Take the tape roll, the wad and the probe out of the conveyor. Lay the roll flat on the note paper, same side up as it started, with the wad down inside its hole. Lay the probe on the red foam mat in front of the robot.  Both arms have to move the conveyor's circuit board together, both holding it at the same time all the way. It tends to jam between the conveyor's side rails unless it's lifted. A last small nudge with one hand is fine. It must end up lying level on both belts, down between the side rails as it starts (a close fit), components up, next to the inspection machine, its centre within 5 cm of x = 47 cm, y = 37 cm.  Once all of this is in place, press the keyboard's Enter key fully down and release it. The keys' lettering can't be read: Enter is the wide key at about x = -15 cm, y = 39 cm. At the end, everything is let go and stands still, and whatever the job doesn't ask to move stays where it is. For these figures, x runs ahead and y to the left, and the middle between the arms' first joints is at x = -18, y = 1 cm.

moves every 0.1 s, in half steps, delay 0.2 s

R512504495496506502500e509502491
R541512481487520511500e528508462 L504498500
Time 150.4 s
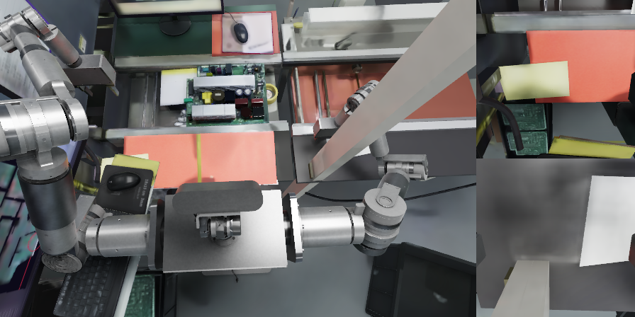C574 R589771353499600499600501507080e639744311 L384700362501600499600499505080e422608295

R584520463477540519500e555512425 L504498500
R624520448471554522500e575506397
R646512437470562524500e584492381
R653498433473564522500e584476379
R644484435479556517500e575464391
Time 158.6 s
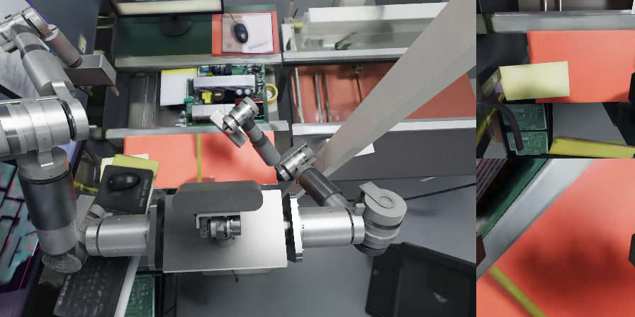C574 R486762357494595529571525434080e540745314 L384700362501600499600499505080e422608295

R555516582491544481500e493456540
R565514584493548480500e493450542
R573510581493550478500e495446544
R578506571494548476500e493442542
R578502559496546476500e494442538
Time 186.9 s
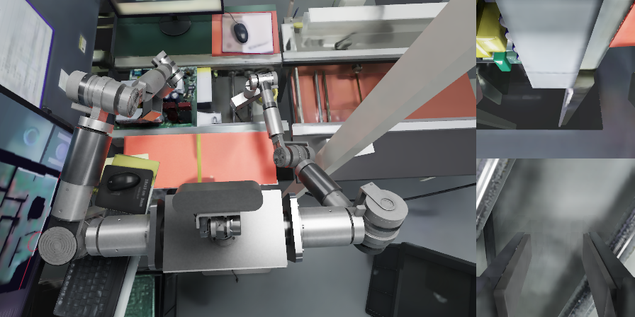C574 R501806409490598519584499554028e539735321 L390760378433574497506501400080e427646327

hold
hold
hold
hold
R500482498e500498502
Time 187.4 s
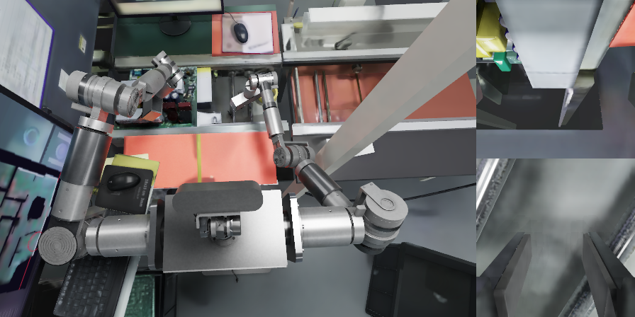C574 R501806409489598519584499554028e538735321 L390760378433574497506501400080e427646327

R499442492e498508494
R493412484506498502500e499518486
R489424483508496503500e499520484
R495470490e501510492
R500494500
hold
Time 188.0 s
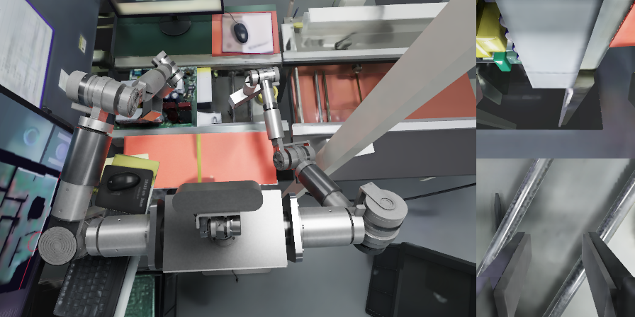C574 R499791406487597520583499555028e538737319 L390760378433574497506501400080e427646327

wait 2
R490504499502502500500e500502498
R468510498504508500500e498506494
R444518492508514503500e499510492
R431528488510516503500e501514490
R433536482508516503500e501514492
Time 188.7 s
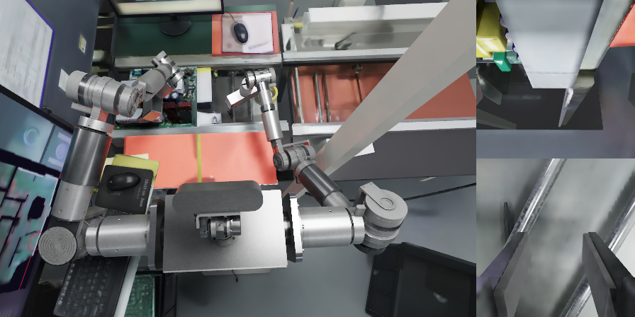C574 R492793406487596525587499549028e538738318 L390760378433574497506501400080e427646327

R447534481506514502500e501510492
R469524486504508502500e500508494
R488512493e500504498
R498504498
hold
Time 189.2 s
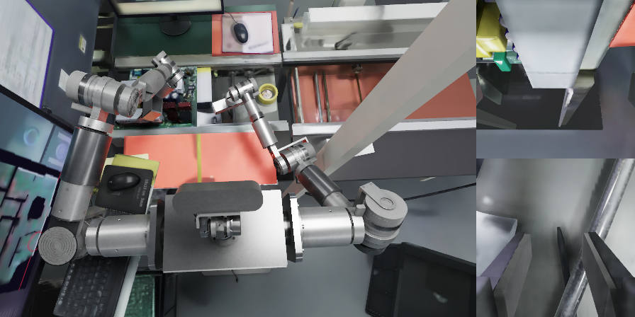C574 R481799403488594531592499540028e538741317 L390760378433574497506501400080e427646327

hold
hold
R500500500500500500488
R500500500500500500488
R500500500500500500495
hold
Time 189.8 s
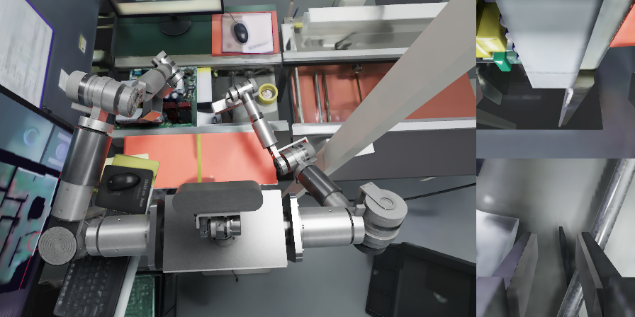C574 R481799402488594531592499540018e538741317 L390760378433574497506501400080e427646327

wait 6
R499516508498494500500e498492506
R497556520498480498500e499484514
R493582522498472498500e499478520
R493568510498478500500e501482516
R496530500498490502500e499492508
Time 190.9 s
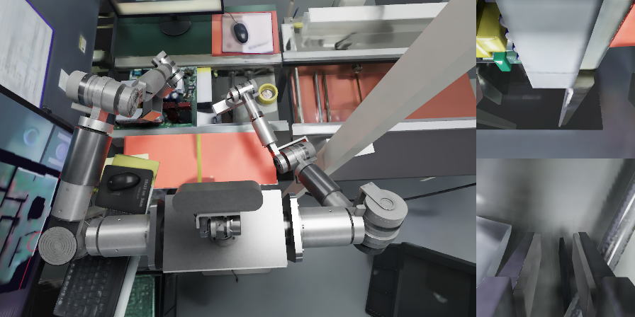C574 R480810406485595529586498552017e538739318 L390760378433574497506501400080e427646327

R500508500
R494518496
R500508498
R498500498
hold
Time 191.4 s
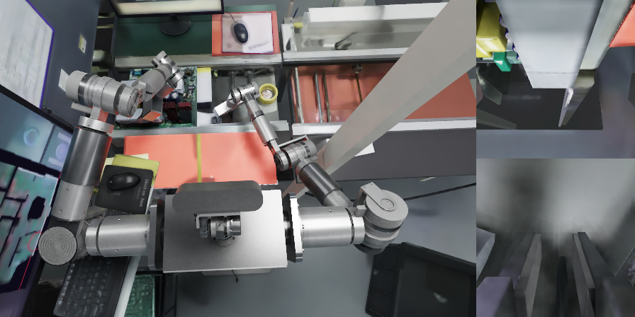C574 R479812406483595527583499556016e539738320 L390760378433574497506501400080e427646327

hold
hold
hold
R499502484494500496500e498492506
R501504458483500489500e495478518
R505502454483500487500e495474520
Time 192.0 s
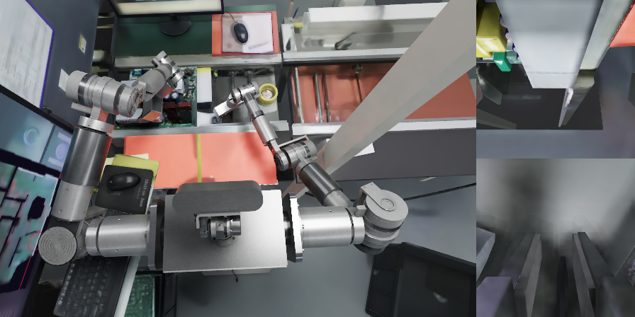C574 R479812405484595526584499555016e539737320 L390760378433574497506501400080e427646327

R505500478493498492500e497488508
R499510456486498493500e494492504
R494506466490498495500e494494502
R495500490
R488508467492498497500
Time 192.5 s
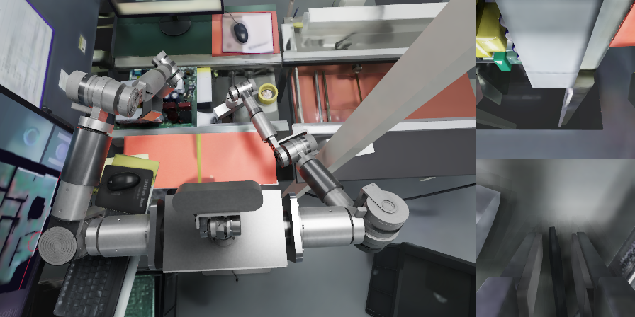C574 R481812402488597520584499555015e538734323 L390760378433574497506501400080e427646327

R493502488
hold
hold
hold
hold
